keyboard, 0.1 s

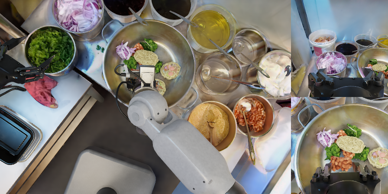R 47 860 158, -3 89 45, 100 3 2, 50. L -230 654 190, 46 57 69, 83 0 -55, 88. Camera 949, 8 99 9, 100 -8 0

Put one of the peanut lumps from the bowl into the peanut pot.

R> r2 x6
